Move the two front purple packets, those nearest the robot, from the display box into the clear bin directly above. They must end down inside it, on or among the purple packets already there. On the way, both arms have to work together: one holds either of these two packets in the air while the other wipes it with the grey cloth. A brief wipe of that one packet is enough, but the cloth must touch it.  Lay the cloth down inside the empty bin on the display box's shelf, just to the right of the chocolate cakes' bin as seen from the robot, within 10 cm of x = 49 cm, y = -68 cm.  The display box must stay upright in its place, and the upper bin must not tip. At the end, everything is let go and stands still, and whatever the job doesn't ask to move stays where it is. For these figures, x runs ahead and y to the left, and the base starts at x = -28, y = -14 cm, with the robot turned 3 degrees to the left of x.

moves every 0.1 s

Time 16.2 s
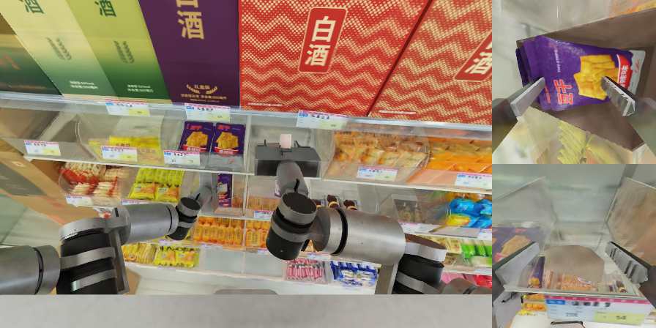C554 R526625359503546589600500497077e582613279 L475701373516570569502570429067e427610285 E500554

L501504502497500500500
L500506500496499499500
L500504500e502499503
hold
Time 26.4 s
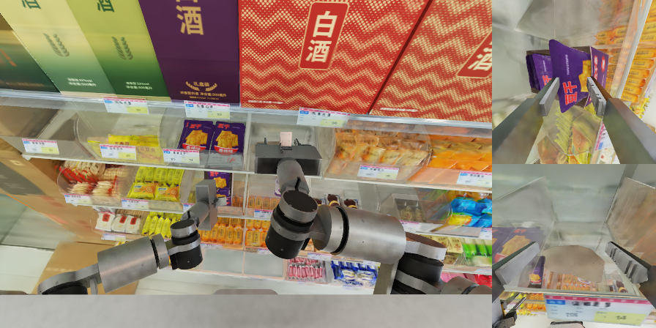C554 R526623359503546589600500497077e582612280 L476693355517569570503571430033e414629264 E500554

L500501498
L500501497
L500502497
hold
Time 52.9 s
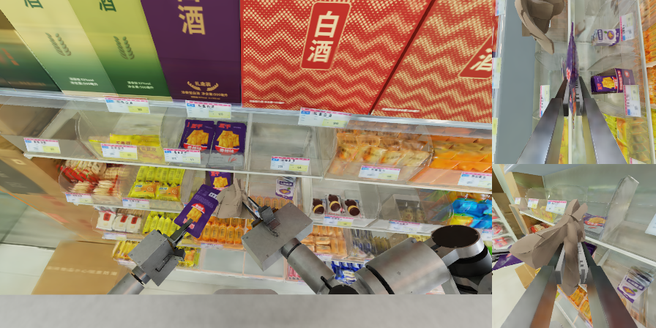C554 R505636318443522579582501558012e607615282 L465650311555509583499599490006e370630220 E500554

R563506498502511501490 L498456502506492501500e524502465
R563512498501512501490 L498451505504491500500
R563517498501512500490 L497448508504490499500
R562520497502511500490e538508472 L496455520502489499500
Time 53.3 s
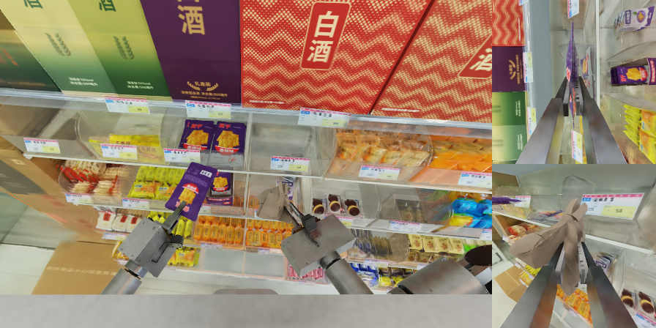C554 R532641317458520588590500543012e623619273 L465628315543503590498600498006e385631207 E500554

R562522497501511500490e537505472 L495460531501489499500
R562524497501511500490 L496473542500489498500e554507513
R561524497501511500490 L498486551498488499500e540513540
R563523498501510500490 L500491552497489500500
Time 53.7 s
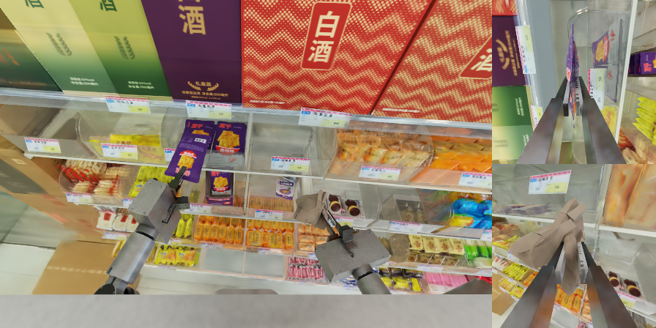C554 R560651317473518595596501527012e638619263 L465618334528505596498600496006e407633213 E500554

R564521498501509500490 L500494551495490500500
R564520498501509499490 L499498549493492500500e518505558
R564519498501508499490 L499500547492494500500e506503565
R564518498501507499490 L498503545490495501500
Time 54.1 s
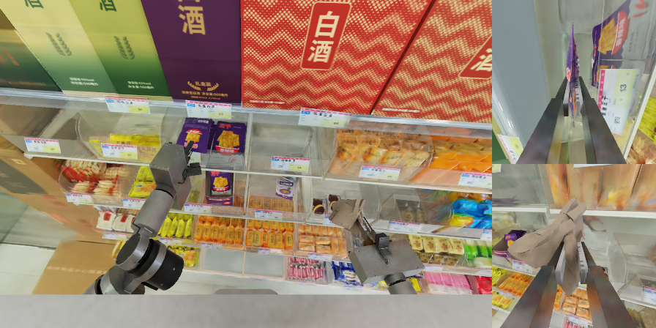C554 R587660316486517598599501514012e650614256 L467619354519518597497598483006e416634237 E500554

R564518499502507499490 L498504540489495500500
R565518500502507499490 L497507534487496500500e507489553
R563518500501507499490 L497510530485496501500e499486556
R562517502501506500490 L496511526485496501500
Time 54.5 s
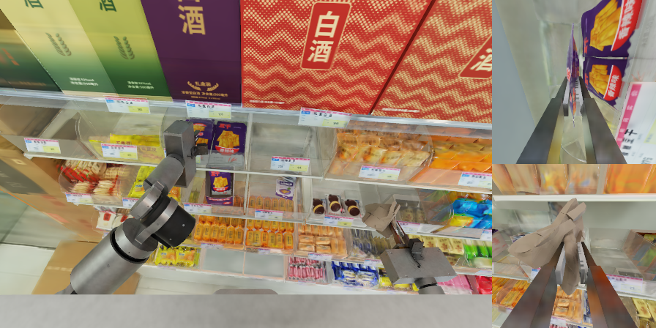C554 R615667317496514599600501504012e658608251 L468624367514539591494592461006e420629259 E500554

R562517503500506500490 L497512521486497500500
R562516505500506499490 L497510515489498500500e496486533
R561514507501506499490 L497509511491498499500e488488532
R550510524500504499490 L495504508496498499500
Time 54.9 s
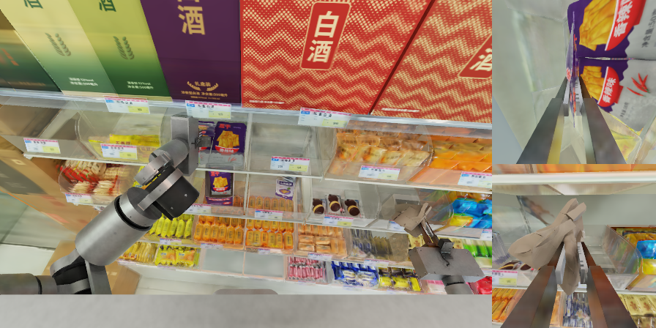C554 R642674320505514599600501495012e662605250 L468629372512554583493584446006e420623272 E500554

R538507538498503500490 L497498505
R527504543498503500490 L497499503e487499509
R519502544 L497498502e483498513
R511501534499501500490 L496498503
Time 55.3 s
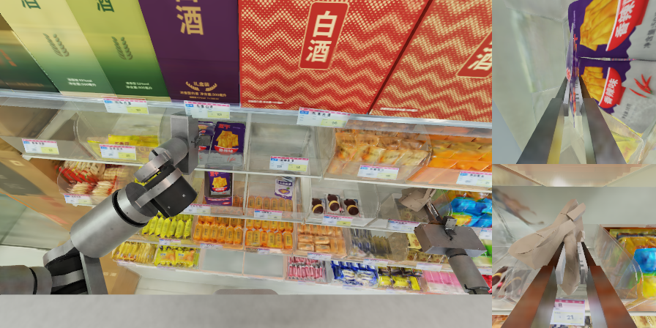C554 R653676338508517598600499492012e663602255 L467629373512555583494584446006e416621276 E500554

R507501522 L496498503
R504500511
R501500503 Le489498508
Le490498507
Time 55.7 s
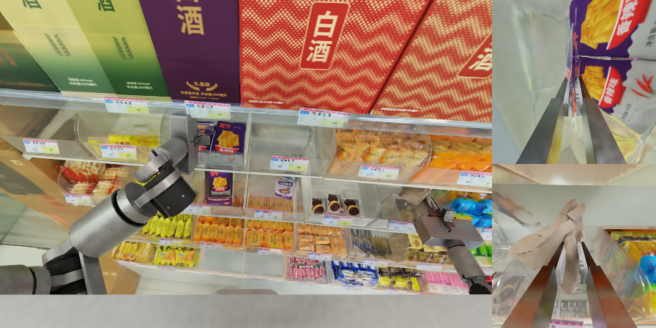C554 R655676342509517598600499491012e662601257 L467629373512554583495584446006e416621276 E500554

hold
hold
hold
hold
hold
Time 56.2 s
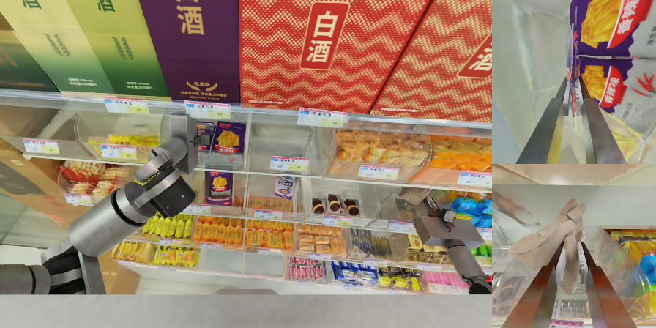C554 R655676342509517598600499491012e662601257 L467629373512554583495584446006e415621277 E500554

hold
hold
hold
R500505507497500500490 L500501500500500500514
R501509514494500501490 L499500500500500500511
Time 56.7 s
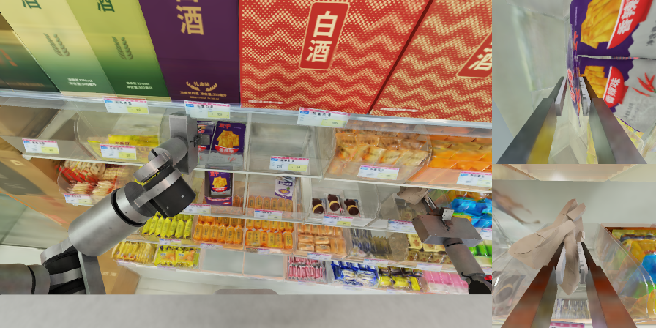C554 R654677344508521597600500491012e662601259 L467629373512554583495584446016e414621277 E500554

R503515522492499501490
R504520527490499501490 Le493498506
R504522527490500500490 L500494494504501500500e489502502
R502524526490500500490 L499487489507501500500
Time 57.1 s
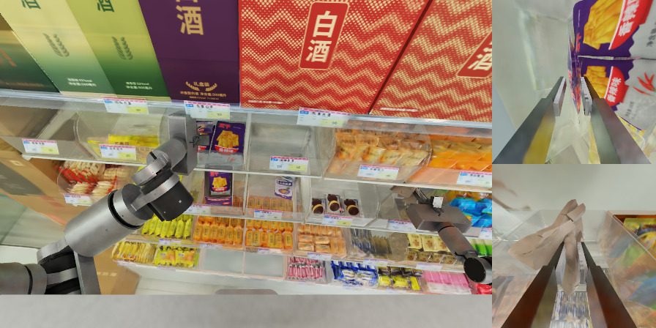C554 R656686355508535593600500492012e660600265 L467627372512551585495586449017e412622277 E500554

R502527522489500501490 L498484483511500498500
R501528519489500501490 L498482480515500498500
R501528516491500501490 L497486471518502499500
R500528513492499501490 L497487463520503497500
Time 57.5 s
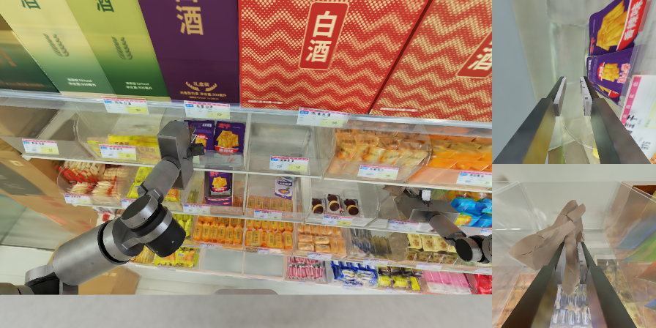C554 R657698362507549587600501491011e652603272 L466619361515528595498596472017e404629266 E500554

R499527510492499500490 L496493456518505497500e475524444
R500524509494499499490 L495497451516506499500e475520440
R498523506495499500490 L496507448509508498512
R499520505495499499490 L495514448505510499512
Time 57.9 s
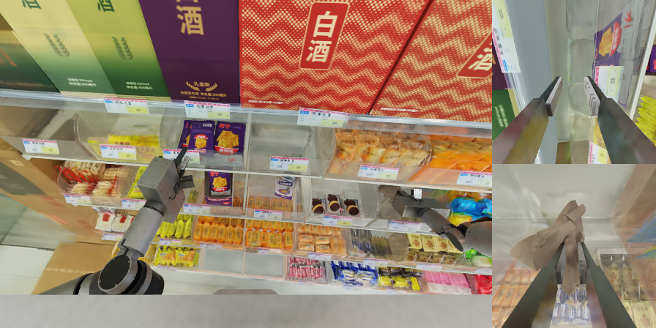C554 R658708366507556583600501491011e642609276 L464618340525508596499600492028e392635245 E500554

R498517503496499499490 L497534462501508500523e469501458
R498514502497499499490 L500550476498506500521e478498468
R498508501498499500514 L502558488494503500518
R498503499500499499506 L502560497491500501514
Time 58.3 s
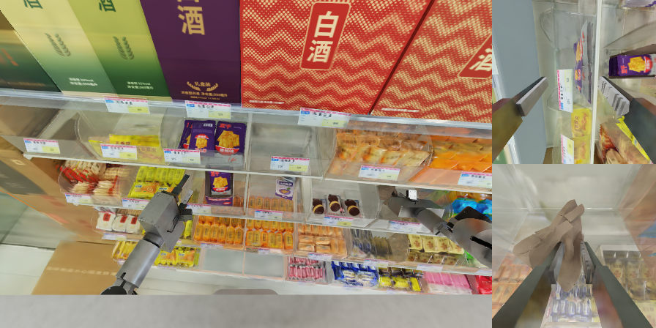C554 R657712367506559580600500492019e633616275 L464639331532512594498599487062e384635232 E500554

R500501499500500500511 L504560500489499501511
R500501499500500500510 L505561501488499501508e517503490
R500500500500500500518 L508557508486498501507e526504493
R500500501500500500515 L510555515484497501505
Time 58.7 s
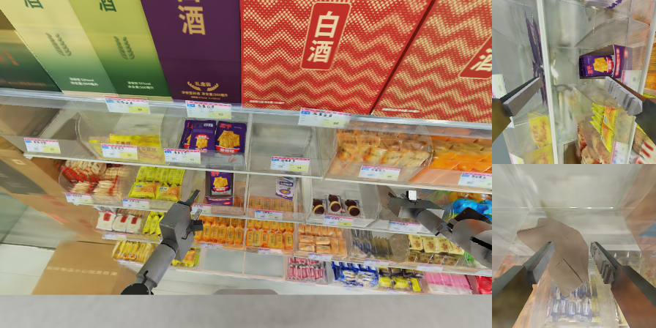C554 R657713366506559580600500492044e634615275 L467666333528532590496595468076e392636231 E500554

R500501500500500500518 L510546523487497501500
R499501500500500500514 L509540528490497501500
R500493495 L507530533494498501500
R500486491501500500500 L505521537497498501500
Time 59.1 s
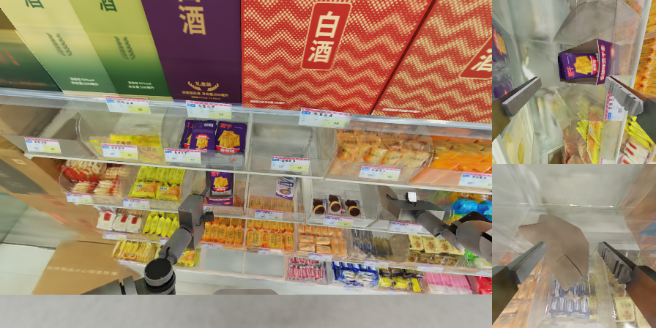C554 R656712364506560580600499493060e639612275 L470682346524544586495589455076e402636243 E500554

R500479491503501502500 L504514537
R502477490503502501500 L503508535499499500500
R503482488 L501505529
R503485490 L501503523500499500500
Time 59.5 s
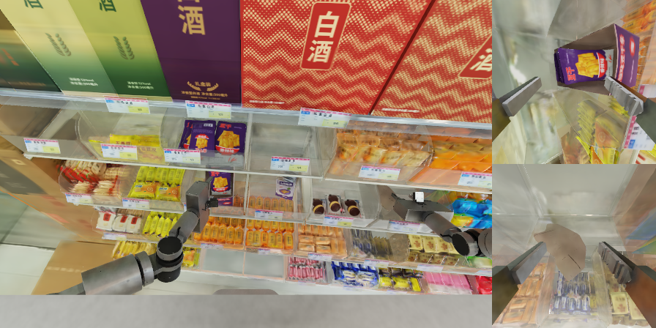C554 R655703360506557582600500493060e653602272 L471686359522546586495588454076e407633255 E500554

R503493494 L500501512
R503500498 L499498504e497498508
R501502498 Le495499506
R501502499 L498500502
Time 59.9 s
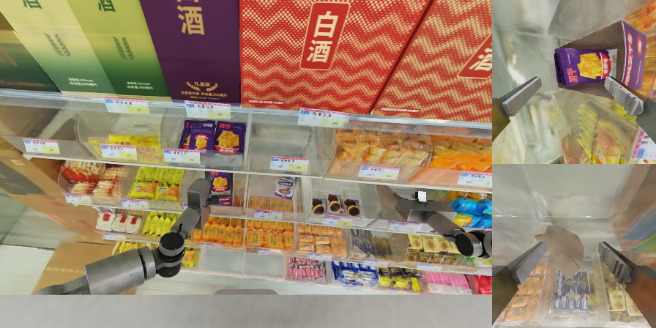C554 R656701360506557582600500492060e655601271 L471686360522546586495588454076e408632258 E500554

R501502499
R501502499
hold
hold
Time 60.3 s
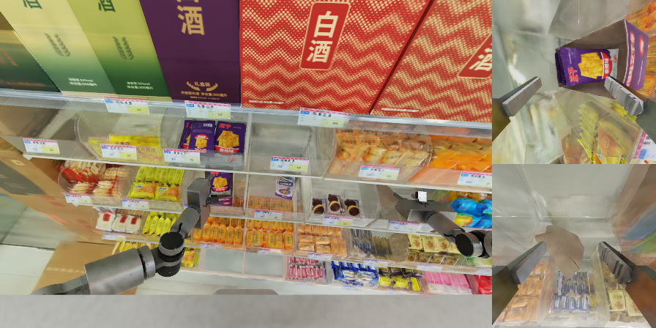C554 R656701360506557582600500492060e655601271 L471686361522546586496589454076e409631259 E500554

hold
hold
R500495494503500500500 L508507508500495499495
R499489487505500499500 L517513517499491499495
R499482477506500499500 L512515522498495501490
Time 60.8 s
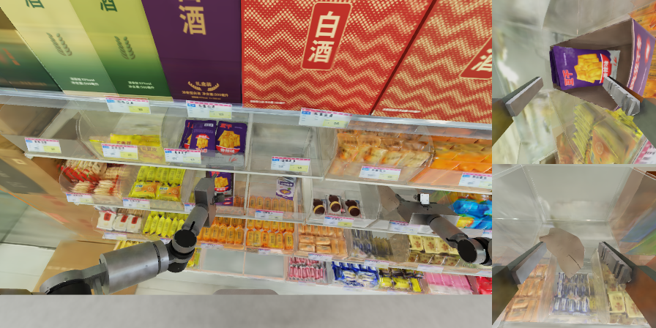C554 R655698356506553585600500493060e658600267 L475691365516547587500588452070e417626266 E500554

R500476469507500500500 L504514526498499500490
R501475463507501500500 L500513523496501501493
R500477462507501499500 L499509518494501502495
R496480459506501499500 L501504515493500500500
